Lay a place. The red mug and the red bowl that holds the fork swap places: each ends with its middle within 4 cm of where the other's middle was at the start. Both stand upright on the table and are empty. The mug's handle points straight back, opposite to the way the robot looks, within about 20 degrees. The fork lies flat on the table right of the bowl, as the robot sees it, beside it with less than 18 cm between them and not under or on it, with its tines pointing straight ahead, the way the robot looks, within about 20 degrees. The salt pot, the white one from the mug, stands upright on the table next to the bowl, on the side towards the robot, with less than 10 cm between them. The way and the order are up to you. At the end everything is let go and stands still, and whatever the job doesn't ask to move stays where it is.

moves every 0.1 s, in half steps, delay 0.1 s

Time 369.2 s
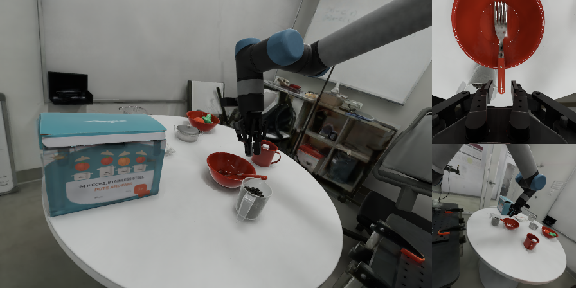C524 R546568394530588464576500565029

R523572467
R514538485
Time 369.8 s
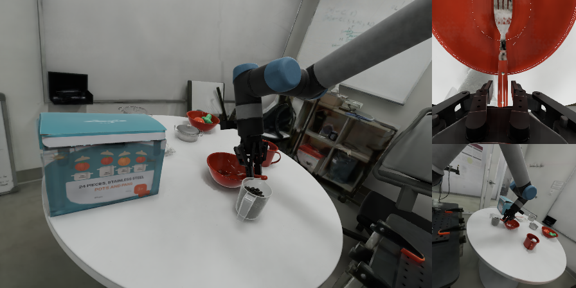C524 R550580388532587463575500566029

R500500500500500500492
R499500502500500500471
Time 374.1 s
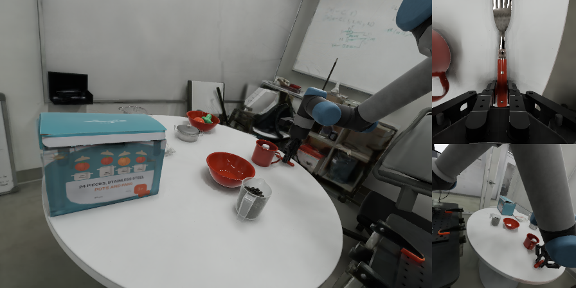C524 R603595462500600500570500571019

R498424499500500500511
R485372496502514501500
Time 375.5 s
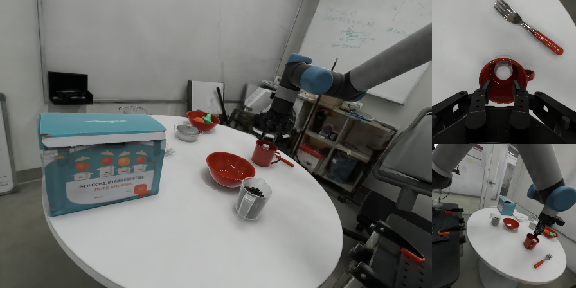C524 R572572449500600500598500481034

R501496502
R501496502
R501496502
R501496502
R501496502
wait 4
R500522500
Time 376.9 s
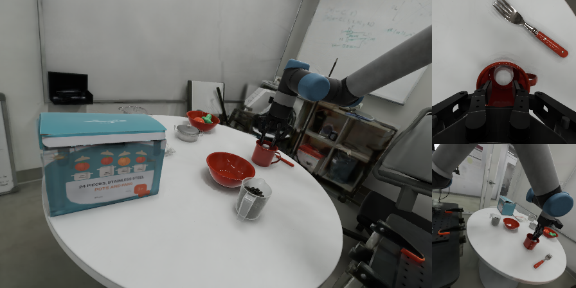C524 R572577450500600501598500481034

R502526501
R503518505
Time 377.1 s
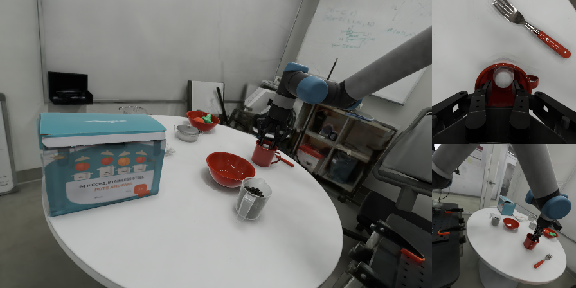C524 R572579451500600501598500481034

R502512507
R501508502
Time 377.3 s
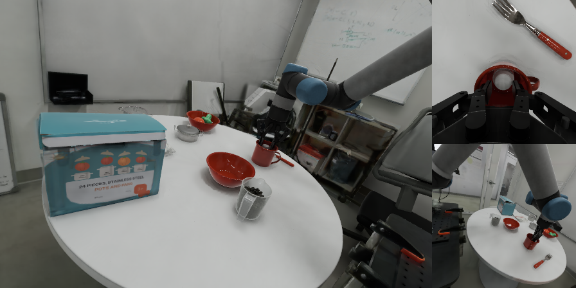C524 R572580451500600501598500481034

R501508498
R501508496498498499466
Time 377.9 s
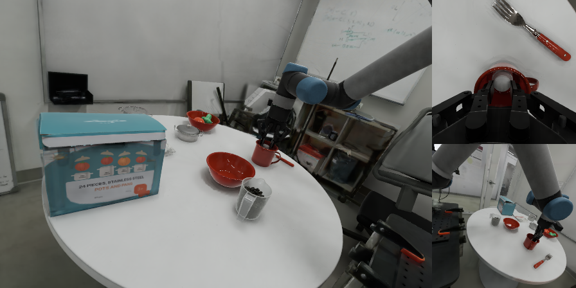C524 R572580452500600500598500482026

R500500500500500500474
R500500500
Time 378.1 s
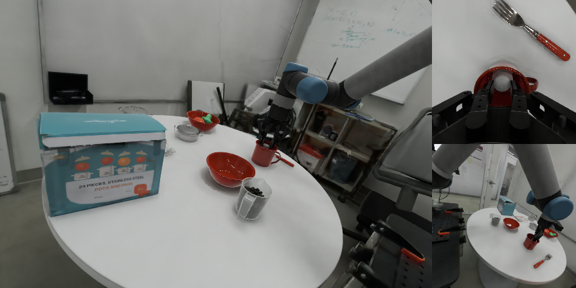C524 R572580452500600500598500482026

hold
hold
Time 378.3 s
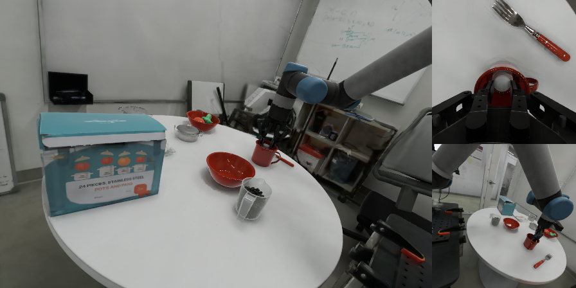C524 R572579452500600501598500482026

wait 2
R499456496
R498410491
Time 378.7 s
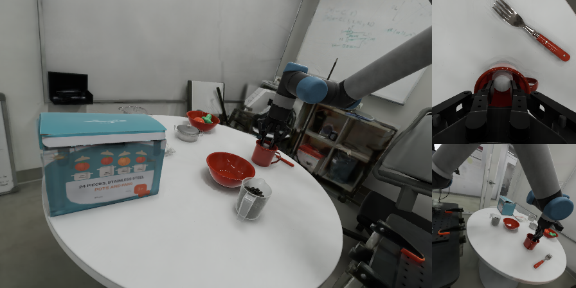C524 R572579452500600500598500482026

R497350487
R495326486
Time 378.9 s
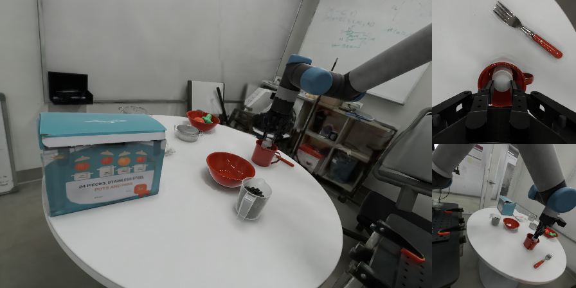C524 R572570451500600500598500482026

R530368458500464500490
R562428429500428500490
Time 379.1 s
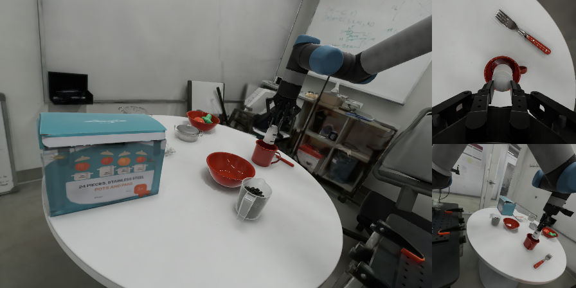C524 R573554449500600500599500483026

R599500400500390500490
R567508433502424501490
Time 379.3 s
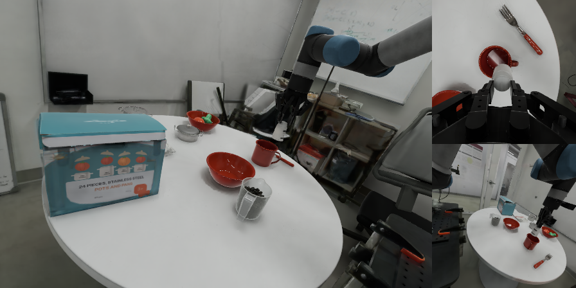C524 R579550442500600500600500510026

R575530427500416500490
R545518456500448500490
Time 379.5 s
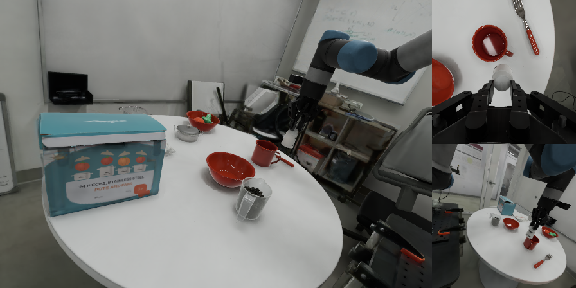C524 R586552435500600500593500536026

R567552433498426499490
R567572435499426502490
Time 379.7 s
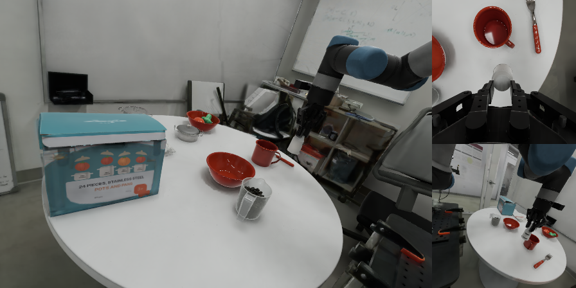C524 R592554429500600500584500555026

R553622448499442502490
R514642487502484501490
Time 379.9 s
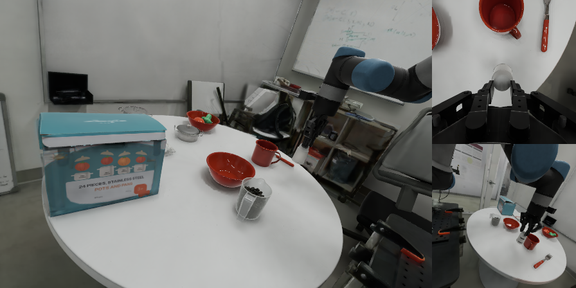C524 R598562423500600499568500573026

R486610513500514500490
R487562509500512500490
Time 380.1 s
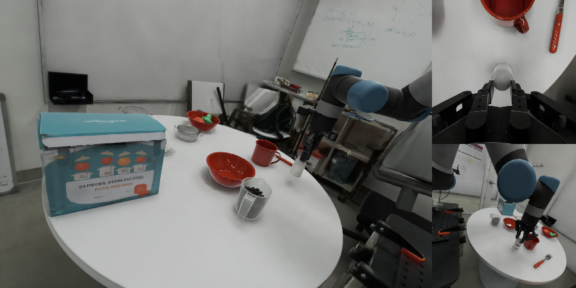C524 R599575423500600500567500574026

R493520504500508500490
R496516501
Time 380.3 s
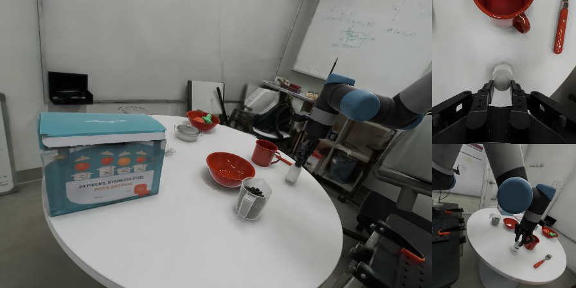C524 R598579424500600500569500572026

R498508499
R499508498
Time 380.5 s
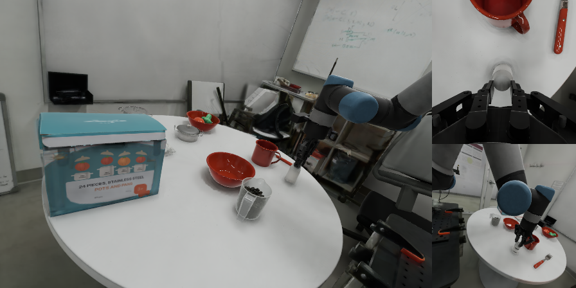C524 R598580424500600501570500571026

R499506498
R499506498
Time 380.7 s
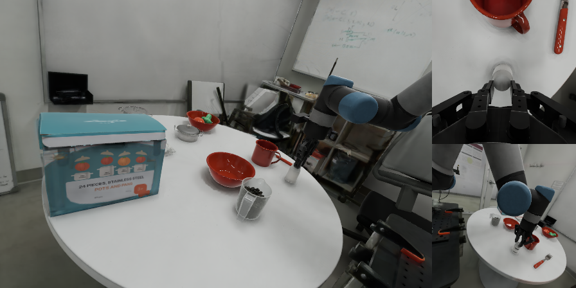C524 R597580424500600501570500571026

R499504498
R499504498
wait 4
R500500500498500499514
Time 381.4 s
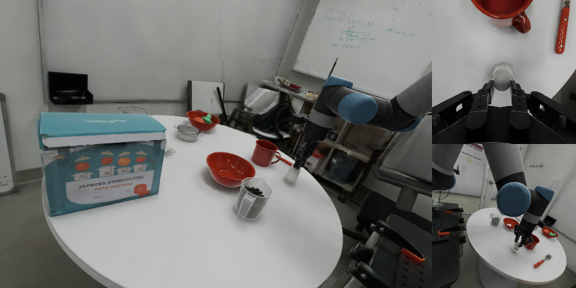C524 R597580424500600500570500571026

R500498500498500499514
R497462505500500500514
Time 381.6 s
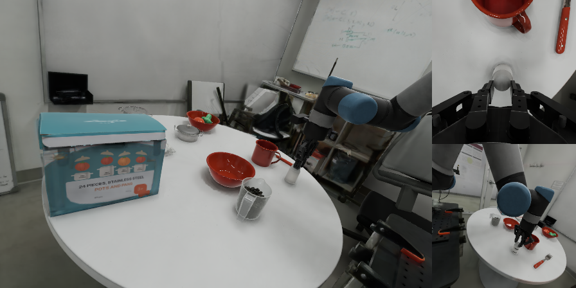C524 R597580424500600499570500571030

R495424511500500500509
R461420568
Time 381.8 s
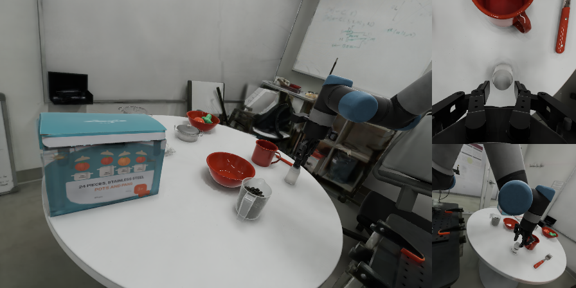C524 R597577424500600499570500571039

R433442623499500502500
R415482651499500502490
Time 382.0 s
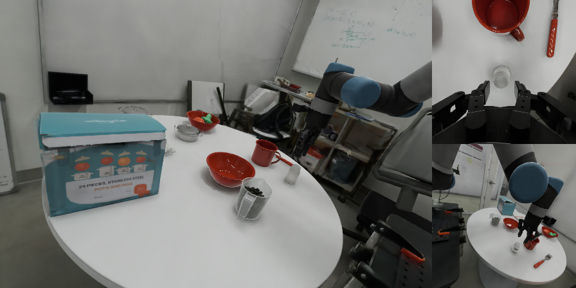C524 R594570430500600499570501571039

R420502640499500502490
R443512601499500502491
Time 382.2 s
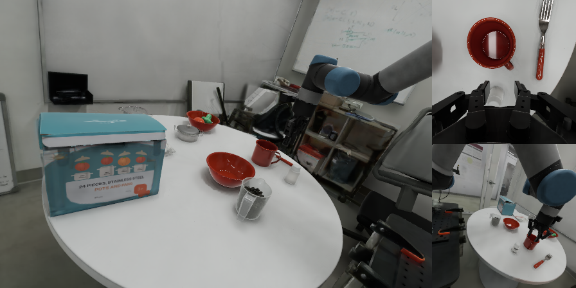C524 R584569447499600499570501571030

R459506570
R481500532
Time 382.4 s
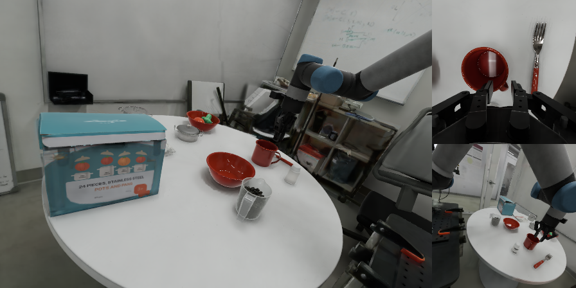C524 R580570454499600499570502571030

R489500520
R499498504
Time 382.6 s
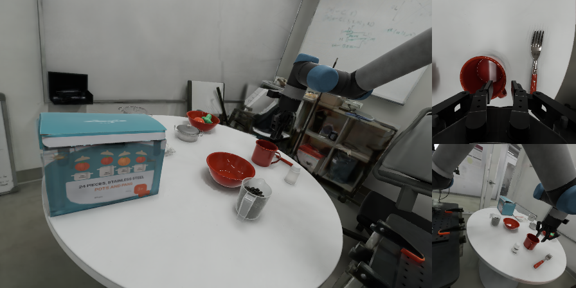C524 R579570456499600499570502571030

hold
hold
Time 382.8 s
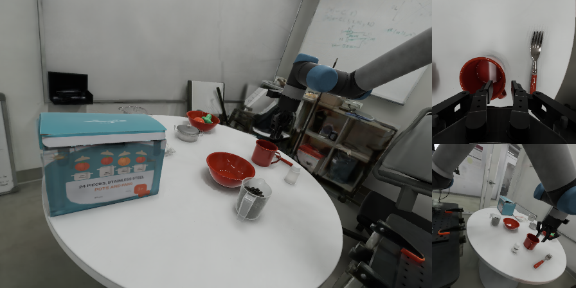C524 R579571456499600499570502571030

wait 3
R499530502
R498562501
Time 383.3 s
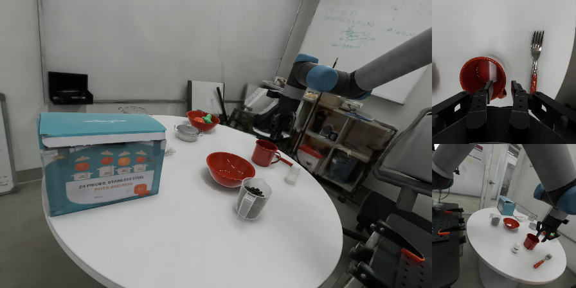C524 R579571456499600499570502571030

R498564499
R499542498
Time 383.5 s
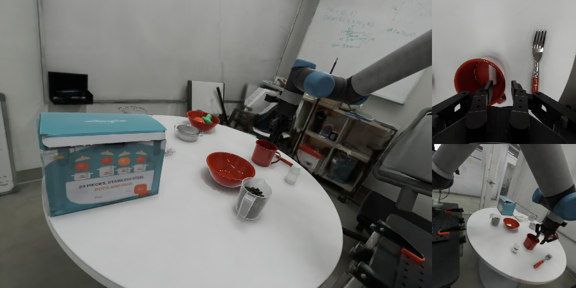C524 R579577457498600499570502571030

R501520496
R501518496
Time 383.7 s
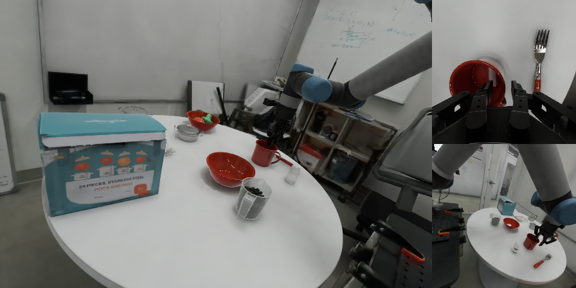C524 R579579457498600499570502571030

R501512496
R501512498
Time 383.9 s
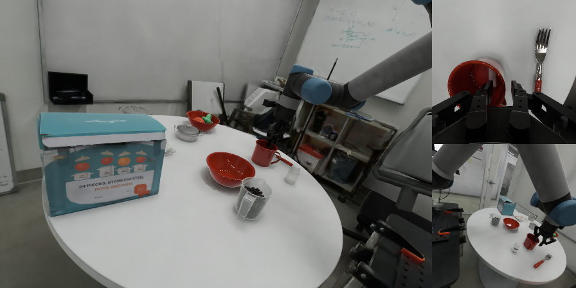C524 R579580457498600499570502571030

R501508496498500499482
R501506496498500499482
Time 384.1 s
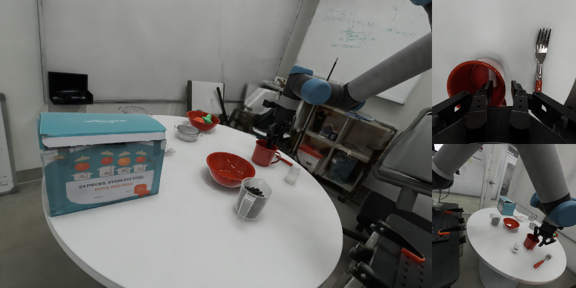C524 R579581456498600499570502571030

R501502498498500499470
R500502500500500500484
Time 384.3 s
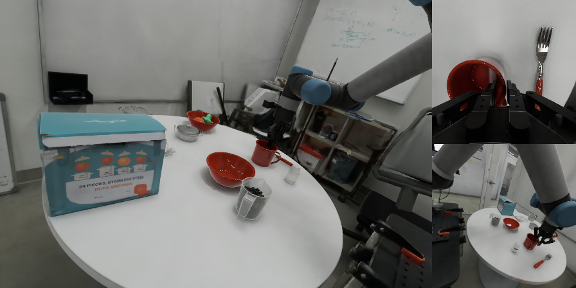C524 R579581456499600499570502571011

R500500500500500500488
hold
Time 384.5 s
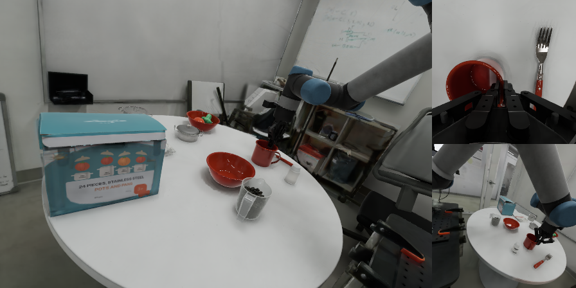C524 R579581456499600499570502571004

R501502498500500500495
R501502498500500500495
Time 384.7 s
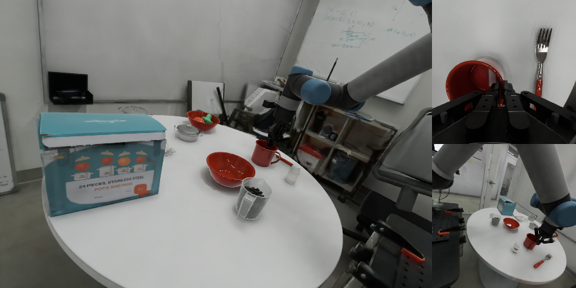C524 R579581456499600499570502571005

R497462479
R496422460
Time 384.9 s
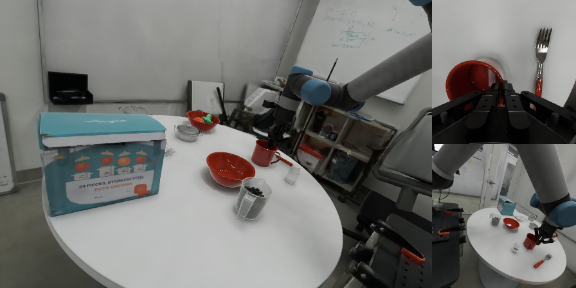C524 R579581456499600499570502571005

R489434385
R481476328
